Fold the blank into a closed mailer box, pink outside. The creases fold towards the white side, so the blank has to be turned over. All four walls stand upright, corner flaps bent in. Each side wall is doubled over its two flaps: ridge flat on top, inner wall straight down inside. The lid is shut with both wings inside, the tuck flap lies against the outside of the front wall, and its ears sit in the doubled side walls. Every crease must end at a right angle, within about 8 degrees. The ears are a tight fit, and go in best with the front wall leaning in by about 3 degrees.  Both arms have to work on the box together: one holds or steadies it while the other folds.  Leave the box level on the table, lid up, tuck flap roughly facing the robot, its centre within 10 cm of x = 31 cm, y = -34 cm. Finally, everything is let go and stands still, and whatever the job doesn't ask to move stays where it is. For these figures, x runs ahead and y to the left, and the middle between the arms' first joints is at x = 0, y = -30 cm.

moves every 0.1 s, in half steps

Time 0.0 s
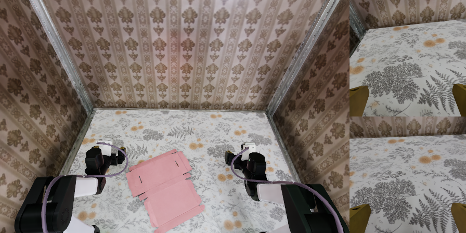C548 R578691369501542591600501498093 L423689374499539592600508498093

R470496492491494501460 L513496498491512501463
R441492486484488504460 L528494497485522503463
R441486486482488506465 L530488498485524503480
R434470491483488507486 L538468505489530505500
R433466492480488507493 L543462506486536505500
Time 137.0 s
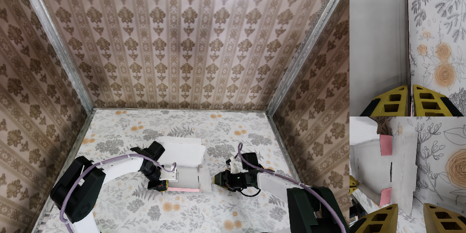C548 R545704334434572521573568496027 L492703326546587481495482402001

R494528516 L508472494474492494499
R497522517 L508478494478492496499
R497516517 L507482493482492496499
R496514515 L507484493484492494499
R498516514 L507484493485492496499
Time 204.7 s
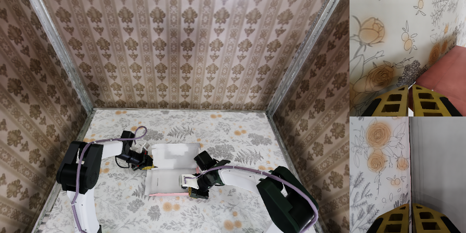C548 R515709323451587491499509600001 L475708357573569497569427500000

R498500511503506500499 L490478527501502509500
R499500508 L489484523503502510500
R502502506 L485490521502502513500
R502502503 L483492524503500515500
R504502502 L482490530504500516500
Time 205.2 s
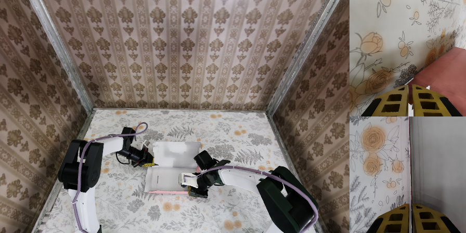C548 R515708324450586493502509600001 L475706360571571496571429501000

L482490533506500518500
L482490530506500515500
L484492522505502514500
L485494513505502511500
L488494514504502509500
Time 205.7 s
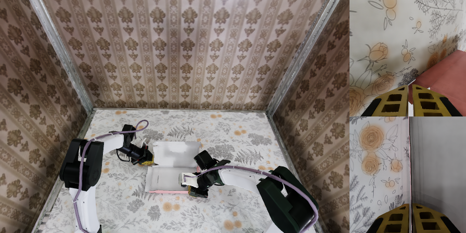C548 R515708324450587494502508600001 L474706362568573496573432502000

L488494514506502508500
L489492515507502507500
L491492514506500505500
L494494509505500504500
L496496505
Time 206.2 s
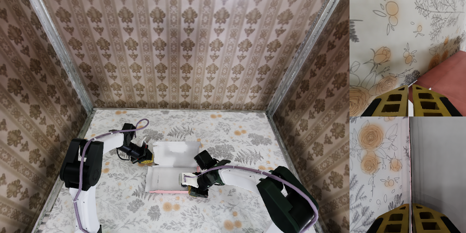C548 R515708325451587494501507600001 L473705363565576497576435500000

L498496504
L500494503
L501494502
L501496502
L501496502
L501496502
L501496502
L501496502
L501496502
L501496502
L501496502
L501496502
hold
hold
L501496502
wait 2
L501496494
L502496489
L503498483
L502498479
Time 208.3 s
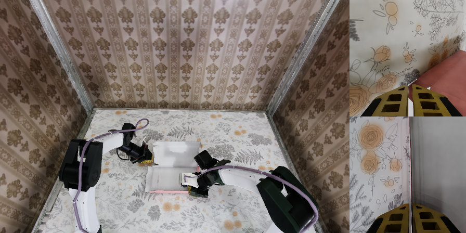C548 R515708325451587494501507600001 L472705363565576497576435499000

L501502474
L502504476
L504504475
L505504476
L504504475
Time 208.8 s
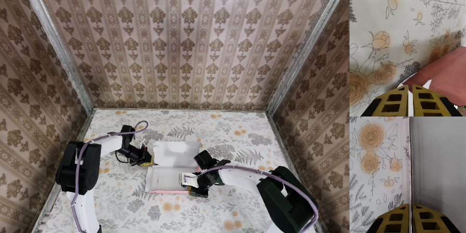C548 R515708325451587494501507600001 L472705359565576497576435500000

L504504478
L504504478
L504504478
L504504475
L504504478
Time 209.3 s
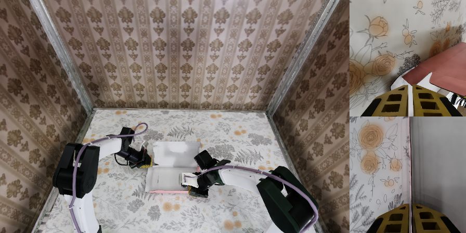C548 R515708325451587494501507600001 L472704356565576497576435500000

L508506480499500498500
L512508479499500496500
L512508482
L513508481499500491500
L516504481500500490500
